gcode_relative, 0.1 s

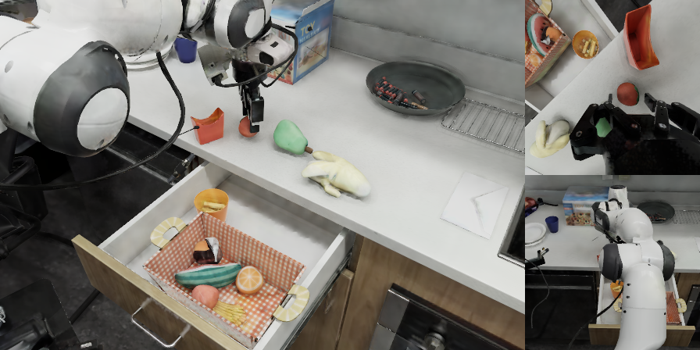R 715 291 238, 0 0 -100, 39 92 0, 70. Camera 222 -388 811, 46 59 -66, 79 -61 0

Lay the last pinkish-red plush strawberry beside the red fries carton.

G91 G1 X-2.4 Y-1.5 Z10.4 A0.1 B-0.3 C0.6 S69.9
